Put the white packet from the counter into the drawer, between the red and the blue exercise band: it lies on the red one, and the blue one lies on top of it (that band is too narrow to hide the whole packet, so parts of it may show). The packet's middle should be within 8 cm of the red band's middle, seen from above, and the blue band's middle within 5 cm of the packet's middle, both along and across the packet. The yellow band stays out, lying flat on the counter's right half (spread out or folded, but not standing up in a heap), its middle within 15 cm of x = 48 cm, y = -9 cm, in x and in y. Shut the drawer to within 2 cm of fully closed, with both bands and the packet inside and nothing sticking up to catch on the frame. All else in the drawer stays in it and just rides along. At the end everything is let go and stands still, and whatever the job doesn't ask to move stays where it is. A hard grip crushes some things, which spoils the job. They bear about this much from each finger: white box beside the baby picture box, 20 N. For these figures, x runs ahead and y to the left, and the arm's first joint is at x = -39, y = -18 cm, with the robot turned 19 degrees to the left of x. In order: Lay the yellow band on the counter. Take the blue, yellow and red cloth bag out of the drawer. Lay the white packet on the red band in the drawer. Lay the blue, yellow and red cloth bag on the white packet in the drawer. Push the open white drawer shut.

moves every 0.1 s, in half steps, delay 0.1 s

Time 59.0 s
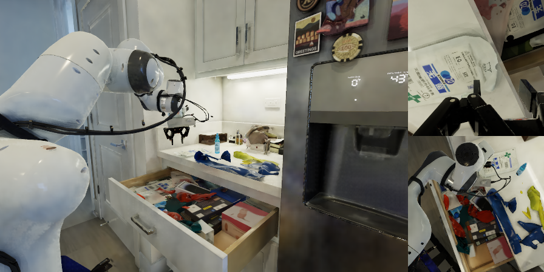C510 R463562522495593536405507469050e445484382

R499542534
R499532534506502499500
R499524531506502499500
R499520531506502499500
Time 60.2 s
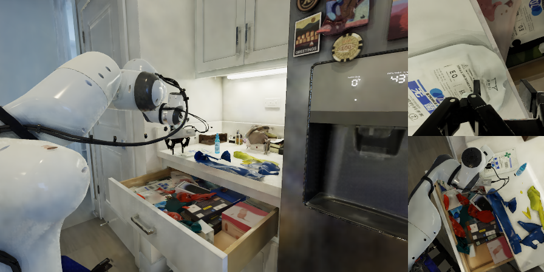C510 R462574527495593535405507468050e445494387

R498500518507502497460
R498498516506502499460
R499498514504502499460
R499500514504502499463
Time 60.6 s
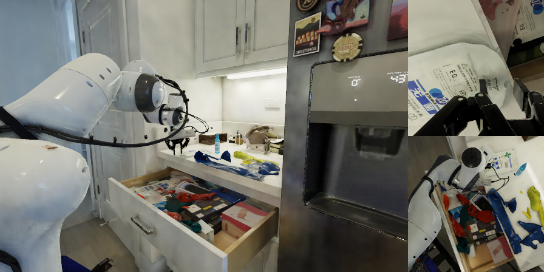C510 R462574528495593536405507468027e445495388

R499500512504502499473
R498502508504502499483
R499502504502502498491
R500502500500502500491
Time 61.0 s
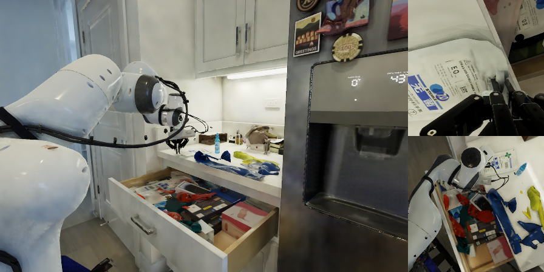C510 R462574530495592538405508468009e445496388

R503502497498502500491
R503502497
R503502497
R503502497
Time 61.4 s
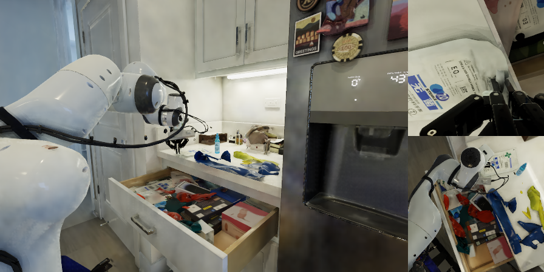C510 R462574530496592538405509469009e445496388

R503502497
R503502497
R501502496
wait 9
R497478495
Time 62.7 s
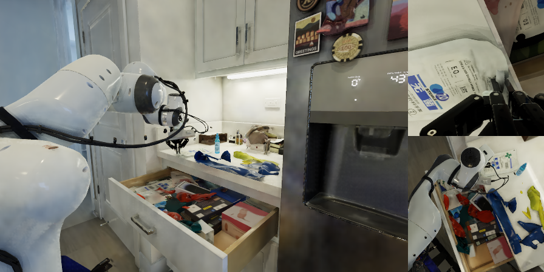C510 R462574530496592538405508469009e445496388

R493454494
R490424492
R486394489
R482374482502502500491
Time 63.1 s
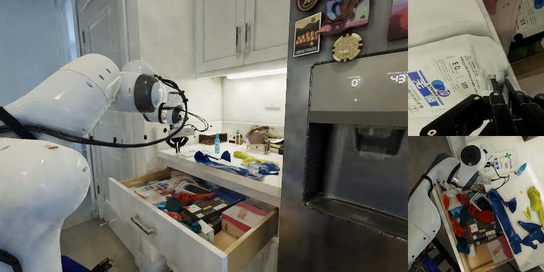C510 R461569529496593537405508469009e444494387

R477368474502504500491
R466362460501512504492
R459362446501518506491
R452362430498522508491
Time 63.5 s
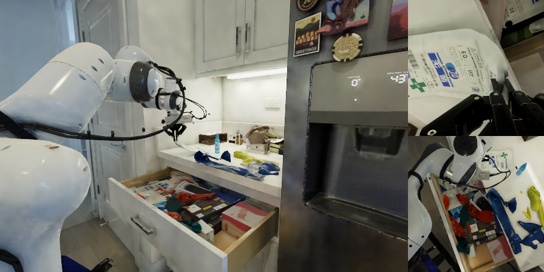C510 R458550527496592538404506474009e442485383

R449362417498522510491
R454372404496526509491
R462384393498530510491
R477412390499538506491
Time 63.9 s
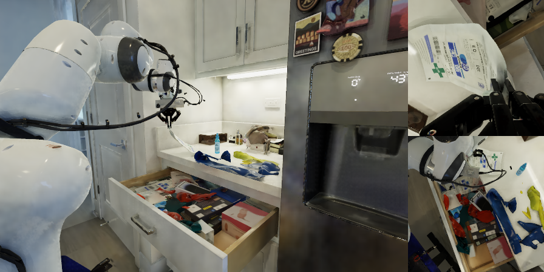C510 R451531519496593537401501487009e439474374

R488436389499544504491
R499458385500550500491
R506468382500550500491
R507470383502550498491
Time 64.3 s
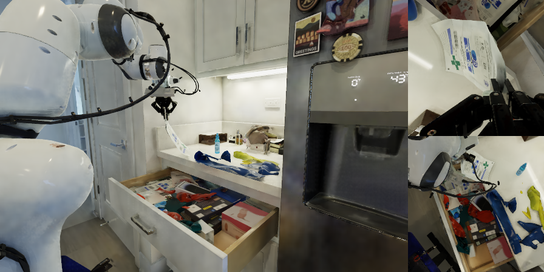C510 R452523505504594535401500511009e435463363

R509470385504550499491
R509472387507550497491
R506476389507550497491
R506488389507544497491
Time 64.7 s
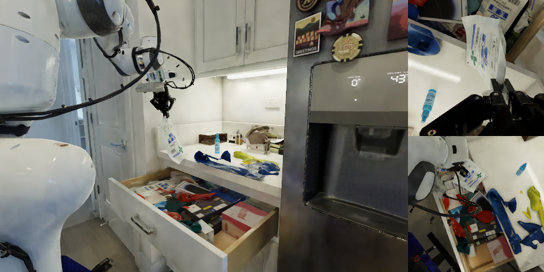C510 R455519491514594531408501538009e433456351

R509498387506540499491
R508504397506532499491
R512514400506526499491
R514522401507522497491
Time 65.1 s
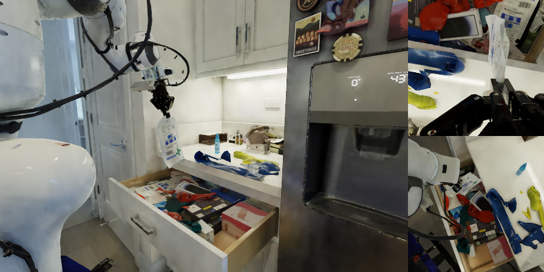C510 R459519478521594527418502557009e432451340

R514530401509522498491
R506522426509514498491
R507522424511514498491
R509524420511516498491
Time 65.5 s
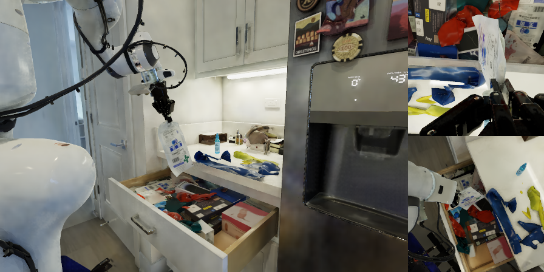C510 R462524466525594524425503566009e432449332

R516528411509518498491
R509520430509512498491
R508522428509512498491
R511524424511514498491
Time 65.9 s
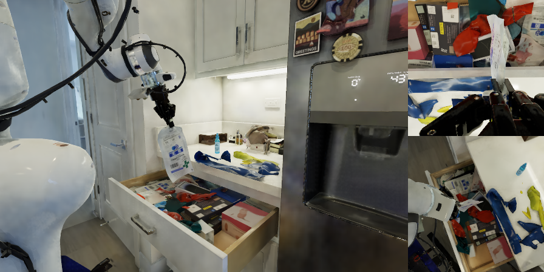C510 R466528456528594521433503574009e432448324

R514528417511518498491
R509520432511512498491
R506518436509510498491
R503516441509510496491
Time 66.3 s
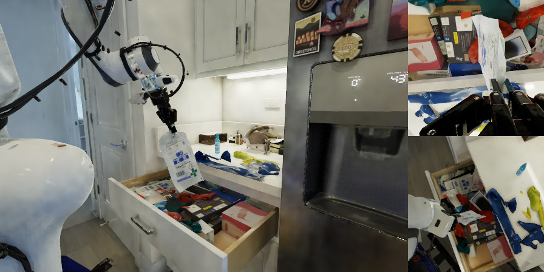C510 R470532446530594518441503581009e431447318

R503516447509510496491
R502514453509508496491
R498512461509504498491
R497508469509502498491
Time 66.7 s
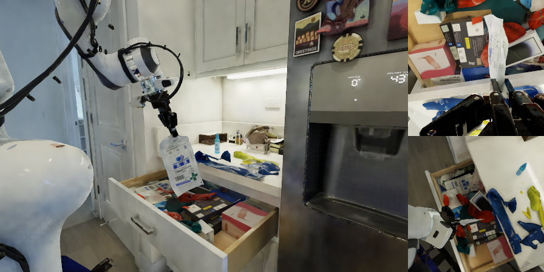C510 R473535439532594516448503585009e431447314

R495506474509500498491
R495504478509500496491
R494504480509500496491
R494504482509500496491
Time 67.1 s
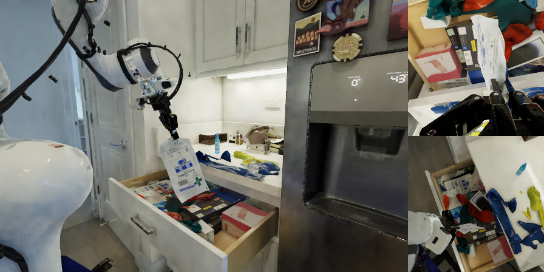C510 R474536435532594515451503587009e430447311

R494504482509498496491
R493502486509498496491
R490500490509496498492
R489498494509494498492
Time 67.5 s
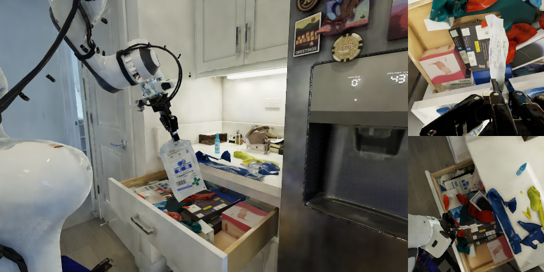C510 R474537433533593515453503588009e430447310

R488498497509494498491
R488498499509494498491
R488498499507494497491
R488498497505494497491
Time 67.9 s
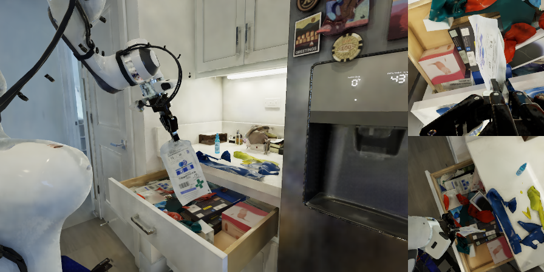C510 R474537433532593517452501588009e430447308

R493496496505496497492
R497496497
hold
hold
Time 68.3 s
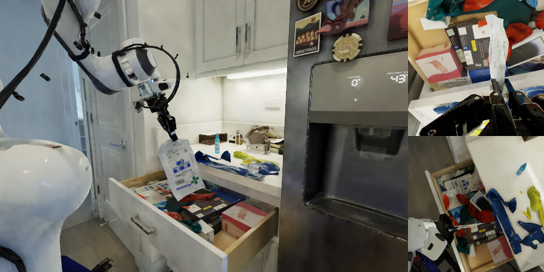C510 R473537433533592519450500587009e429448306

hold
R501502504
R501502504
R501502504
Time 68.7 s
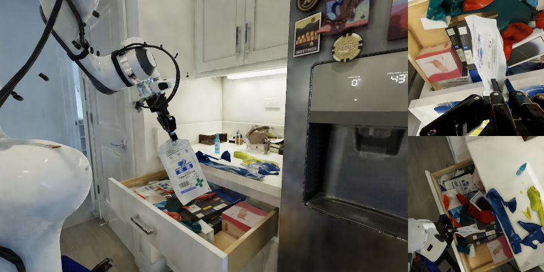C510 R473537432533592519450500587009e429448306

R501502504
R501502504
R501502504
R501502504
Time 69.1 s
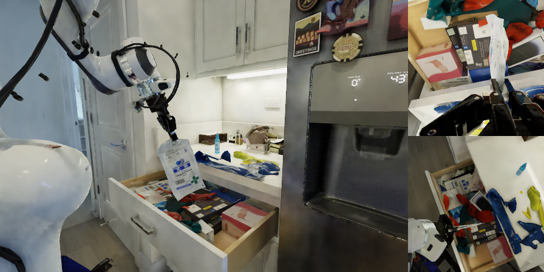C510 R473537432533592519450500587009e429448306

R501502504
R501500504
R501500504
R501498504
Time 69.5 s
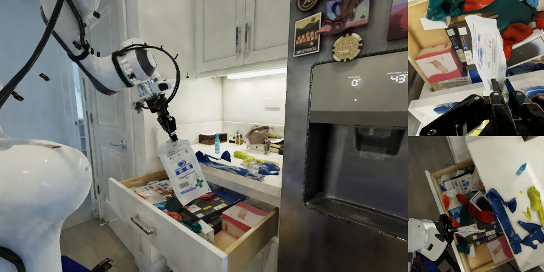C510 R473537433533592519450500587009e429448306

R502496502
R502496502
hold
hold
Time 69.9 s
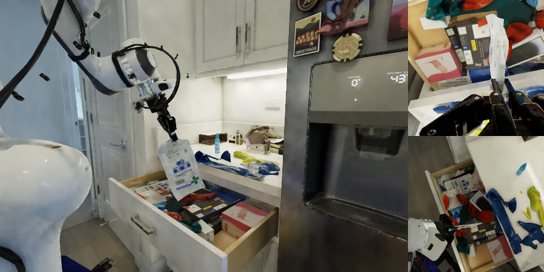C510 R473537433533592520450500587009e429448306

hold
hold
hold
hold
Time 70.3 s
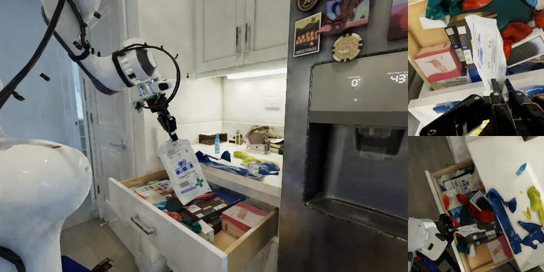C510 R473537433533592520450500587009e429447307

hold
hold
hold
hold
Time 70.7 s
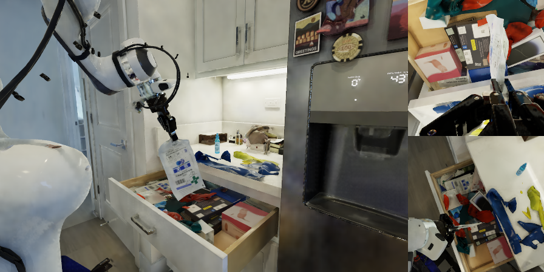C510 R473537433533592520450500587009e429447307

hold
hold
hold
hold
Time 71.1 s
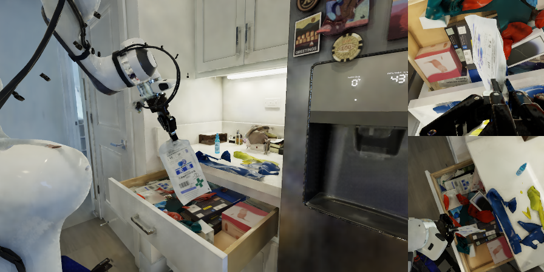C510 R473537433533592520450500587009e429447307

hold
hold
hold
hold
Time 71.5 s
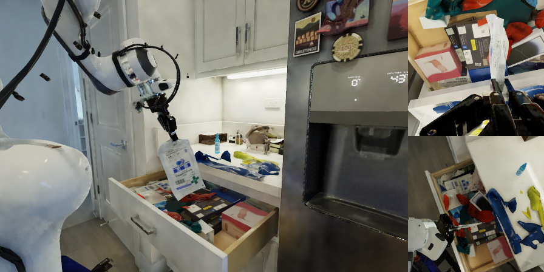C510 R473537433533592519450500587009e429447307

hold
hold
hold
hold
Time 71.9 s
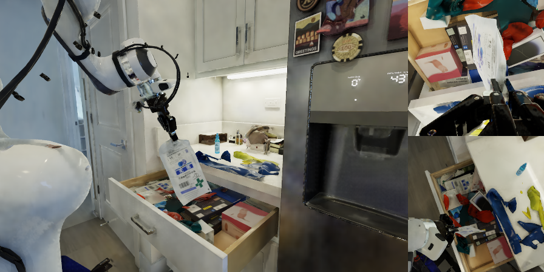C510 R473537433533592519450500587009e429447307

hold
hold
hold
hold
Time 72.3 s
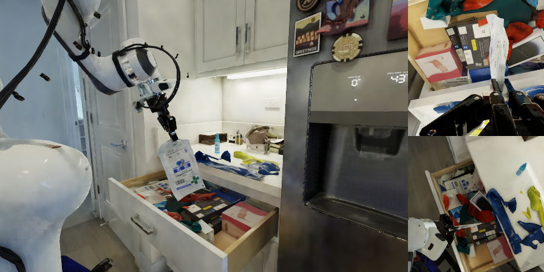C510 R473537433533592519450500587009e429447307

hold
hold
hold
hold
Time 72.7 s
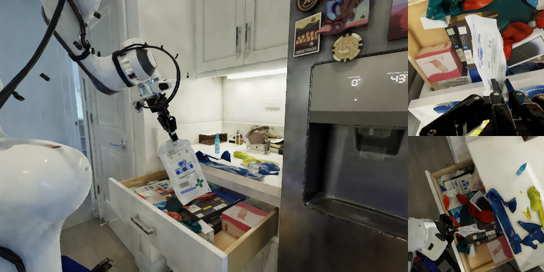C510 R473537433533592519450500587009e429447307

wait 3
R487514513
R473530529
R457546546
R450560561
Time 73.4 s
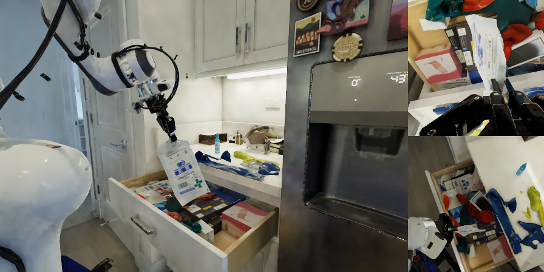C510 R470539434533592518451501587009e429447309

R450562569
R453564576
R454564578
R454562578
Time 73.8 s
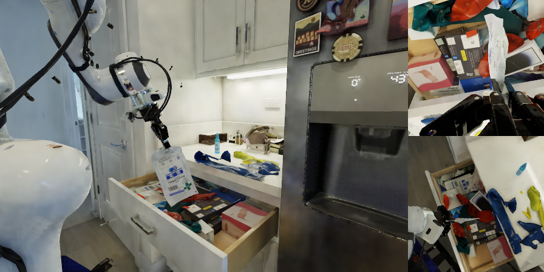C510 R463548442534592517451502587009e429447318

R454562580
R453562582
R454564578
R452570577
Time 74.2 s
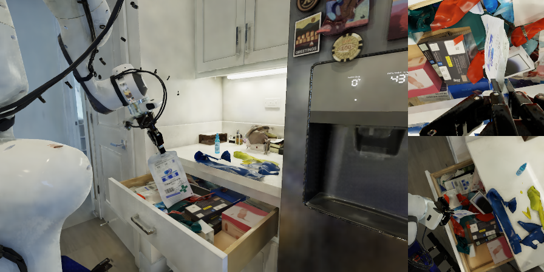C510 R456555451534592518451501587009e430449330

R451576575
R453572576
R455576576
R457578574
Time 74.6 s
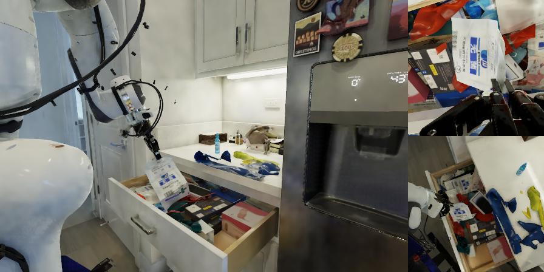C510 R450564460535592518451502587009e431452341

R461574567
R463578566
R463582566
R468576561
